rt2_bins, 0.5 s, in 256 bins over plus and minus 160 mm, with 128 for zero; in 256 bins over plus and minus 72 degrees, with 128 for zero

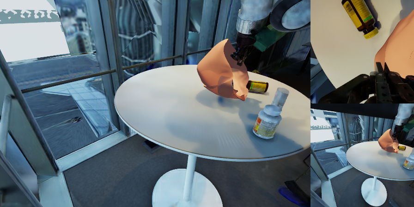R 640 -112 144, 25 -43 -87, 9 90 -42, 4. Camera 275 557 328, 74 -45 -50, -53 -85 -3

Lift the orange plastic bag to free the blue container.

0 132 130 116 121 144 127 255
